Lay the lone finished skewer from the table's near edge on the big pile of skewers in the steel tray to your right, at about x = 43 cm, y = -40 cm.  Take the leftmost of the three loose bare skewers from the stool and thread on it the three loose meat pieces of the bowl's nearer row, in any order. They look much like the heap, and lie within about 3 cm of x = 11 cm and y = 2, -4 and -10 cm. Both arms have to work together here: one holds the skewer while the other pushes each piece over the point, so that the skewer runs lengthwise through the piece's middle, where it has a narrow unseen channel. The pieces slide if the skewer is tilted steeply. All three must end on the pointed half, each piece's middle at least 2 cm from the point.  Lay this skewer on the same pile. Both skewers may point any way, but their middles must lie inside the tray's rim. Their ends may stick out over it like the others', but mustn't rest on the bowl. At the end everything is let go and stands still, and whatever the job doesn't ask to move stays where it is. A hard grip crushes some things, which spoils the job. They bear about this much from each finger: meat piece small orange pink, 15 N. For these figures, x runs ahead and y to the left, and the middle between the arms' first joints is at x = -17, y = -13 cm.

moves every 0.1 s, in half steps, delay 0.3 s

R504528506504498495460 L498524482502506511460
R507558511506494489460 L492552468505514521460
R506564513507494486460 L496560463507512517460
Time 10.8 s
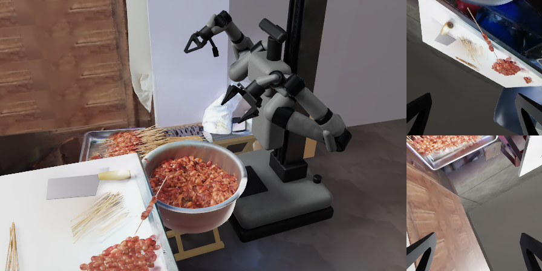C535 R484708708424560475498459409089e560740769 L526712583428564474560540431089e625740584

R506560513505494487461e517530489 L492556470507510517467e495568539
R509564512507492487477e517530487 L483558471509512522483e482574538
R510560514506494489492 L482550473509512522495
R507556515506496489500 L477542475510508520500
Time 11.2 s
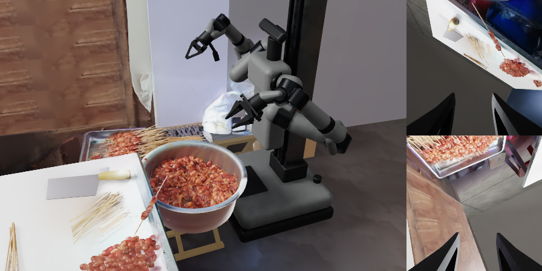C535 R485717710429566475498463407031e563742768 L524720577419555481550549429033e628748591

R508564513507496486500 L466548477512510519500
R510564514507494486500 L464554477514510520500
R510562514507494487500 L458548481517508517500
R508562513507494487500 L453544484519504513500
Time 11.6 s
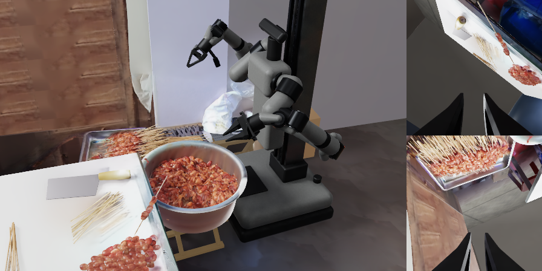C535 R486729712435572475500467405014e567747767 L520731570411544491537561429021e624759596

R509562510505494487500 L448540484519504513500e465526498
R508540503503496492500 L466522488511502510500e472520501
R509540505503494492500 L463518491513500507500
R510550508504492489500 L449526495518500504500
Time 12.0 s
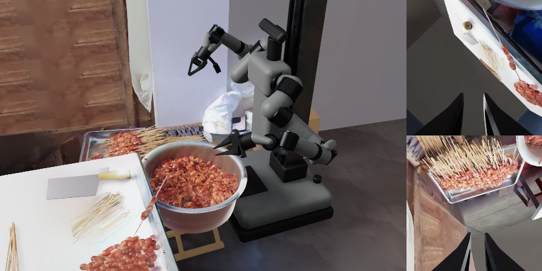C535 R487741715443579478501473404014e571748766 L511742567407536502527572435021e619765598

R509560512505494487500 L436540495523500502500
R506538506503496492500 L460518494512500502500
R508540507503496492500 L457512502512500496500
R509552510504494489500 L442520503518498491500
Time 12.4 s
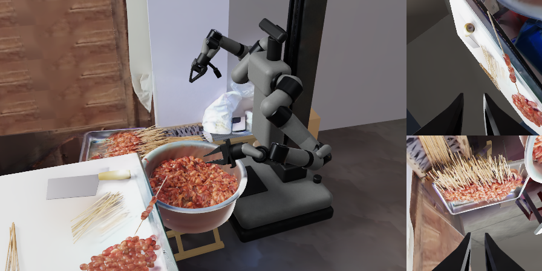C535 R488751717449583479503477403014e573749766 L502749565406533506524580446021e614768596

R511562512505494487500 L432532508523498489500
R511564512505492485500 L436524507520496484500
R512570513505492485500 L437522510518496479500
R509558512505494487500 L450512510512498483500
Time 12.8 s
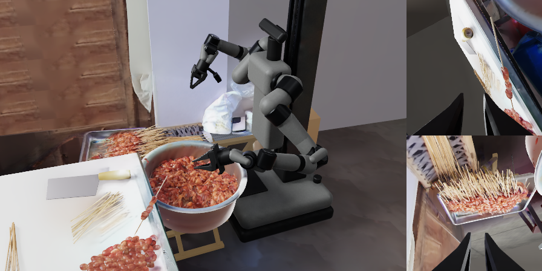C535 R489760719455587481504481402014e574750765 L491754565407535510527586456021e609767592

R509556512505494487500 L458510511509496480500
R510564514507494487500 L459514513510494472500
R511558510505494487500 L465508515508496477500
R511556510505494487500 L471502509503496478500
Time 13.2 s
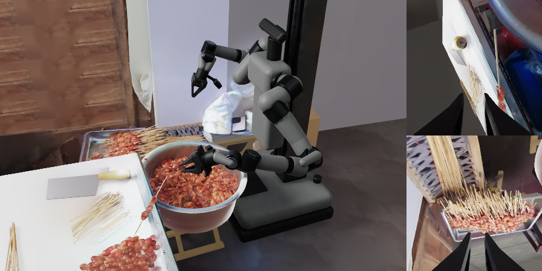C535 R491773722464592483507485401014e575751765 L480759567412545512540586468021e602764585

R509566516505492487500 L475510512502494471500
R509558512504492489500 L480506514500496475500
R507554511504494489500 L485498512498496476500
R506560513507494487500 L491504514495496471500
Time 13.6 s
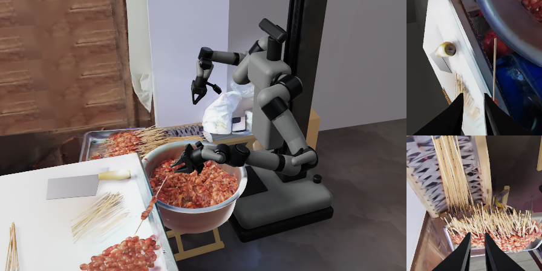C535 R493785724473595487510489401014e574751766 L474762570421560512556579474021e596759580

R508556513507494487500 L493500513495498477500
R507552511505492487500 L497496509493498478500e473480486
R508562513505492487500 L500502513491496471500
R506556513506494489500e482514496 L500502511491496476500
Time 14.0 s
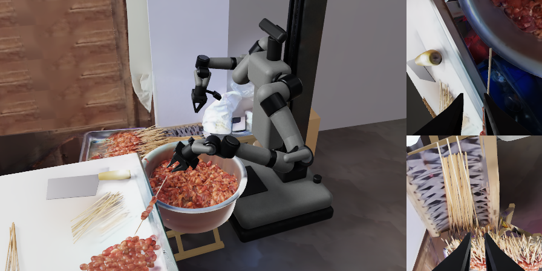C535 R495798727482598491513493401014e572753766 L471763572433574509570567475021e590754575

R504552512506494489500 L502494505488496479500
R505556515507494487500 L509500505486496478500
R508554513504496489500 L510498508486498478500e488444473
R502528507500498494500 L506498500491498488500e498442474
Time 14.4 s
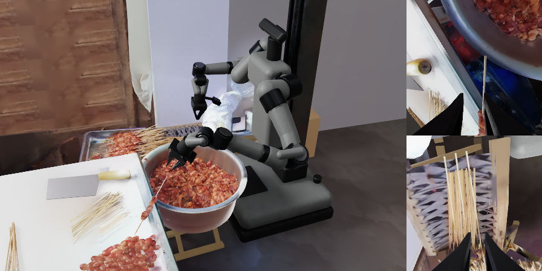C535 R496810729490599495518497402014e568755765 L471764575447585504581552474021e585749572

R502522505500498494500 L507492498491500490500
R504526506502498494500 L508494503493498491500
R506528506502498494500 L509498505493500491500
R505522504500498494500e490494505 L508500503492500493500e502450484
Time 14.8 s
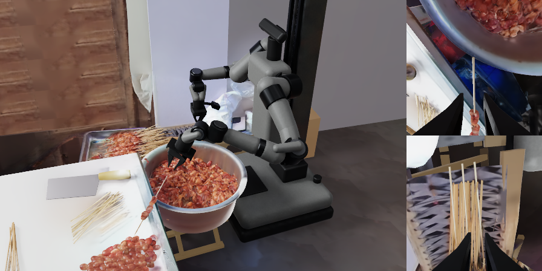C535 R497818732496600498521499402014e565757764 L472765575458591497587540472021e582741569

R506518502e490488509 L508500503492500493500e502442482
R505516504 L503490497493498495500
R505516504501500496500 L501490498494498498500
R506518502500500494500e489490507 L503498503495500496500e498466493
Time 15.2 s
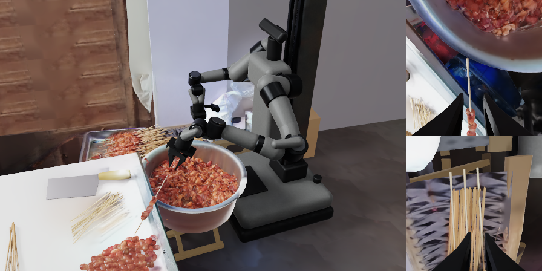C535 R497823732499600500523500403014e563758764 L474766576464593493590532470021e582736567

R503516503 L507506505496498492500e499460491
R501510504 L503494499
R504506501e495490507 L498490495
Re495488509
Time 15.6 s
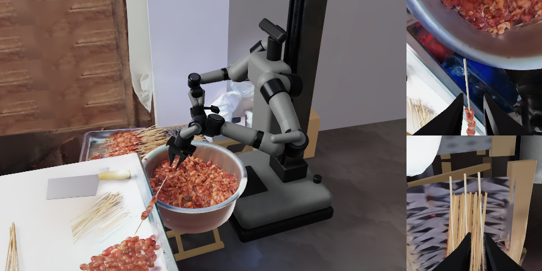C535 R498826733502600501524501403014e562757765 L475765577468594490591528469021e581730565

R504502501
hold
hold
hold
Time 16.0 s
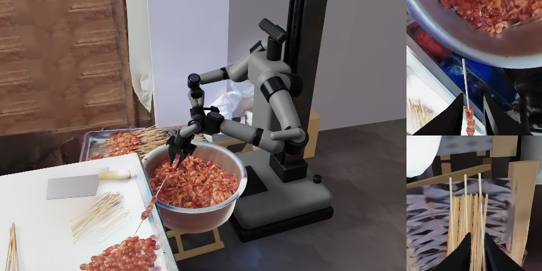C535 R498827733503600501523500403014e561756766 L475764577468594489591527469021e581727565

hold
hold
R496504499500498500500 L496504499500500500494
R492508497 L492508497500500500494
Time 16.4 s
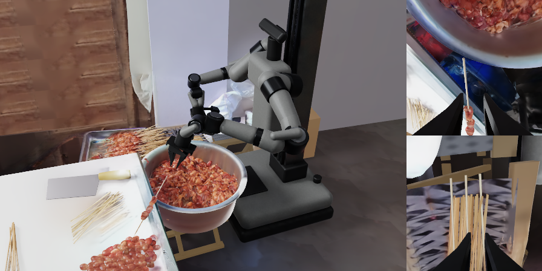C535 R498827733503600501523500403014e561755766 L475764576468594489591527470021e581727565

R492510493 L489508494
R496508494e486484510 L492504499e494480498
R496508494500498500500e485482512 L491504501e494476498
R497512497 L489500494
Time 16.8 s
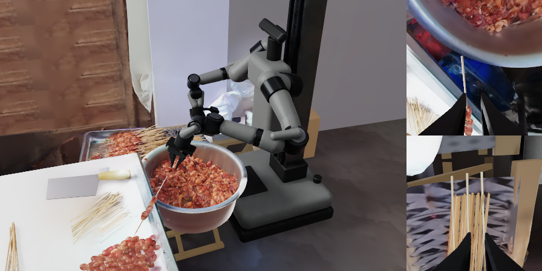C535 R497828733502600501524501403014e560755766 L475765575469594489592527471015e581727565

R496512492 L489502490497496501500
R493510491497498501500 L489506494
R487510493 L487508500
R494512492e482482510 L489510496e489492500
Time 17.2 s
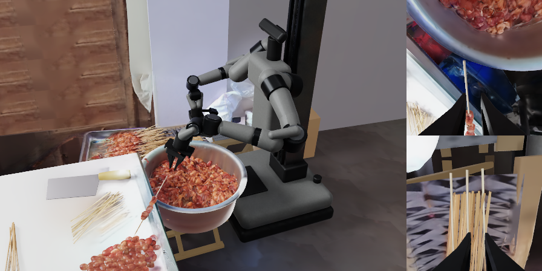C535 R496830733502600502524501403014e558754767 L473767575469594489592527471015e579725565

R496514492498498499500e478476514 L490508499e489488500
R496512501 L489502496497498501500
R499514496 L489504496
R495514496 L489506496
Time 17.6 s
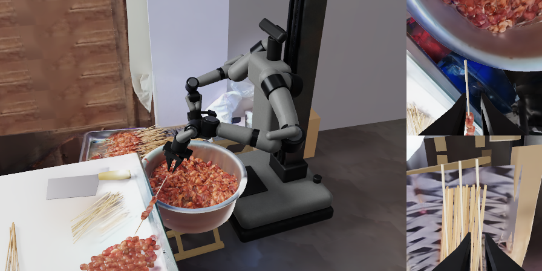C535 R493831731500600500525500403014e556753767 L472769575469594489592527472015e578725565

R491510497499498502500 L490512499
R494510498 L490510499
R498512495e483488505 L492510499e493496502
R496514494e482486504 L491510501e493494502
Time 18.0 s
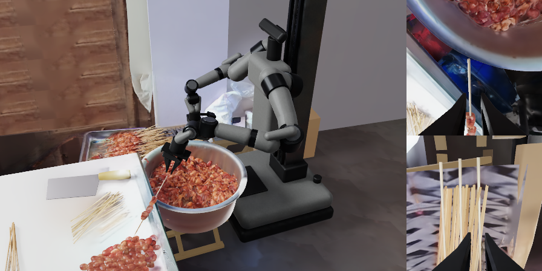C535 R493834731501600501527500404014e553751768 L470770574469594488592527473015e577725565

R496510501500498500500 L491506497
R496510501 L491506495
R497514497 L491510501
R499512497 L495510502
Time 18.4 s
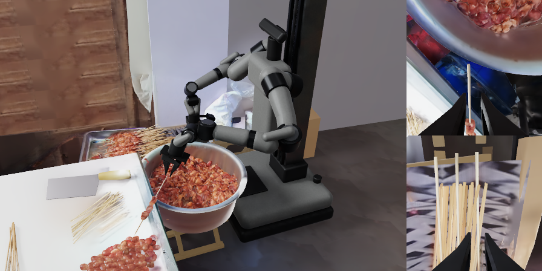C535 R492836730500600500528500404014e550750768 L469773573469594488593527474015e576726566

R498510499 L495512502
R498512499 L494514500
R503512499 L495512502
R500510500 L497512503
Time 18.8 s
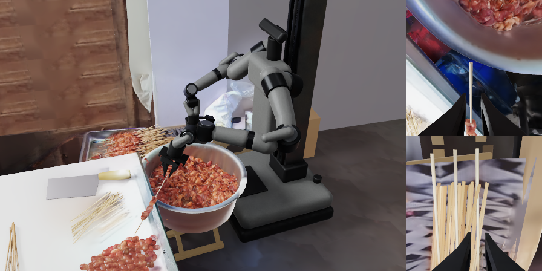C535 R491838730500600500528500404014e549750768 L468774573468594487593528474015e575726566

R500512500 L495516502
R503510499 L497516503
R503508497 L499514504
R501508498 L497514503
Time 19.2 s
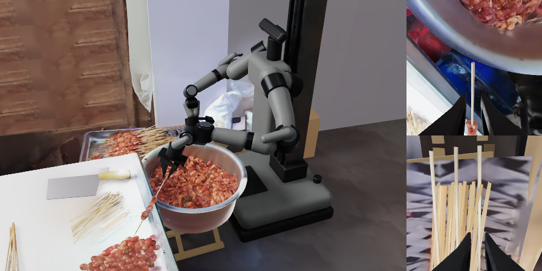C535 R491840730500600500528500404014e548750768 L467775572468594487592528474015e574727566

R503512499 L497512501
R503512497 L500510506
R502512494 L501508504
R501510496 L501508504
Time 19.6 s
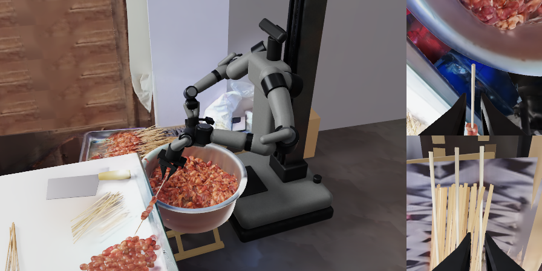C535 R491842730500600501529501404014e548750768 L466776572468594487593528474015e574728567

R501510496 L501508504
R501512496 L501508504
R502512494 L501506504
R501510496
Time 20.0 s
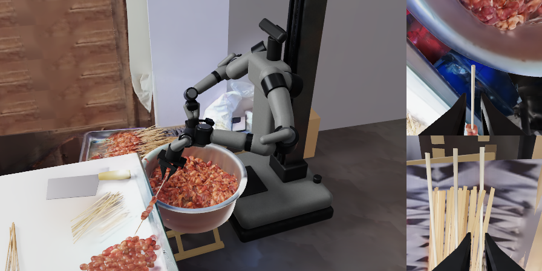C535 R491843730500600501529501404014e547750767 L466777572468594487592528474015e573728567

R500500500500500500500
hold
R500498500
hold
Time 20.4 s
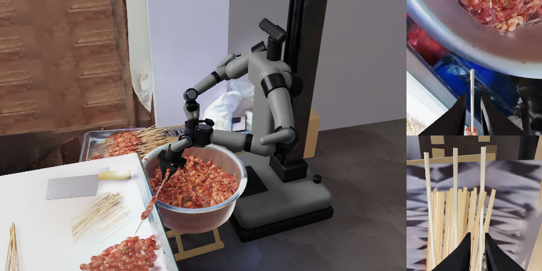C535 R491844730500600501530501404015e547750767 L466777572468594487592528473015e573728567

hold
hold
hold
hold
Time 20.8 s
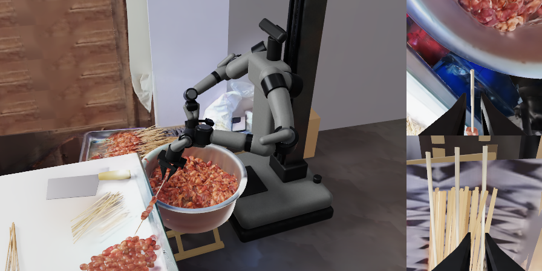C535 R491844731500600501529501404015e547750767 L466777572468594487592528473015e573729567

hold
R501502496 L497508497
R502500494 L494516494
R501502496 L494518494
R502506494 L493514495
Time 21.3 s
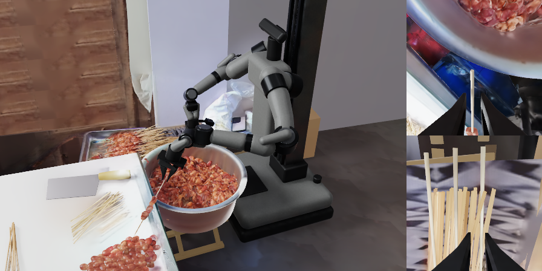C535 R491844730500600500529500404015e547750767 L466778572468594487592527473015e573729567

R501506496500498500485 L494506498500500500485
R503504497500498500484 L497500501500500500485
R506502494
R506500496
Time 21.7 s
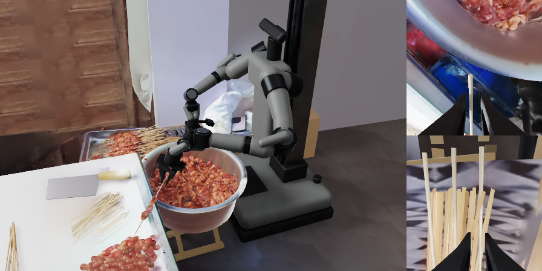C535 R491844730500600501529501404010e547750767 L465781571469594487592527473009e572730568

R506500496
R506502496
R506502496
R503502497
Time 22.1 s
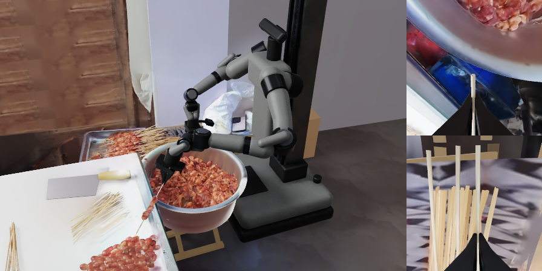C535 R491844731499600502529502404002e547750767 L465781571469594487592527473002e572730568

L503468503
L504440508501500503498
L503420516
L501440496
R503502497 L501448509499500502498
R503502497 L503446529501502503498
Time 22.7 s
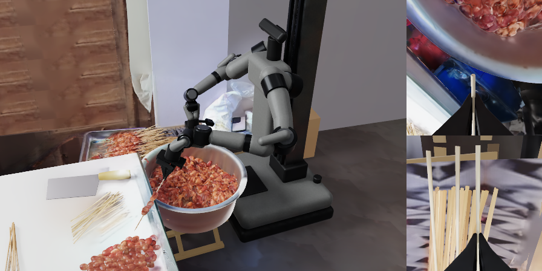C535 R491844731499600502529502404002e547750767 L465776575468594490592528472002e572729567

R503500499 L499436538501504503498
R503500499 L491454550501506504498
L485478561501506504498
L484492571501506504498
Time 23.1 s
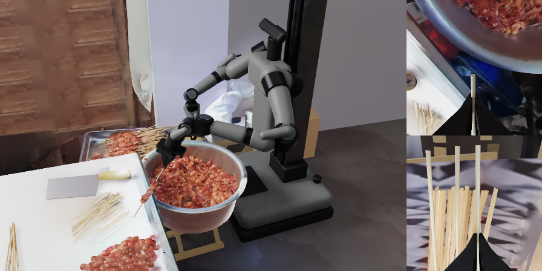C535 R491844731499600502530502405002e547750767 L466766579467594490591529470002e572725566

L490496552e483496505
L488490547501504504498e483490505
L481486555500506506498
L479488567502508507498
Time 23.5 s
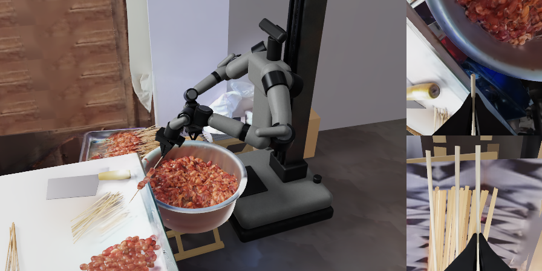C535 R491844731499600502530502405002e547750767 L464763590465593492589531467002e569725567

L485490554502506505498
L485488548501504504498
L484492558501506504498e473496512
L482494576502510505498e467496516
